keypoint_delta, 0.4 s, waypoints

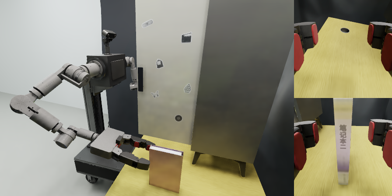R 13 521 580, 95 17 -25, -26 0 -97, 106. L 395 516 1323, 89 34 -30, -28 -12 -95, 106. Base. Head 0 34. Camera 707, 0 34 94, 100 0 0

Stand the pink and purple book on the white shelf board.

R543500484499498500499499500 L500500500500500500500500500 B500500501 E500499
